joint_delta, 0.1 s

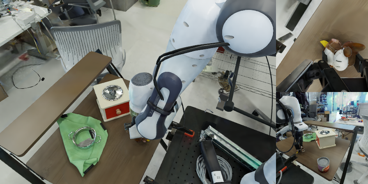R joints -3 31 -1 -138 -2 170 48, 470 -26 26, -1 1 -100, 76 65 0, 48. Camera 247 396 829, 33 -59 -74, -87 -49 0

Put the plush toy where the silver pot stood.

R501521496504499525501460
